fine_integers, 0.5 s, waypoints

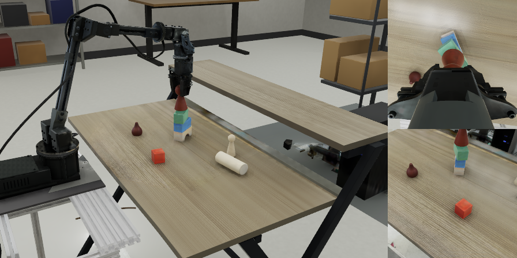R 363 58 150, 0 2 -100, 16 -99 -2, 30. Camera -170 -907 498, 47 79 -39, 86 -51 1
36318,5843,14961,-31145,-2582,-29,3046

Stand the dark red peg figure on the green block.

36357,5940,14330,-31153,-2446,22,0
